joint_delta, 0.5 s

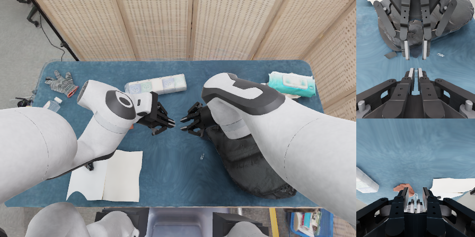R joints 16 1 4 -146 70 135 3, 405 7 155, -4 69 -72, -100 -7 -1, 25. L joints -53 -6 43 -152 -64 137 84, 402 66 161, 3 -68 -73, -100 -6 1, 6. Camera 157 8 853, 36 4 -93, 7 -100 -1

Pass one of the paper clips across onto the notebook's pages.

R493436502468258495457499 L683346569370727475528494
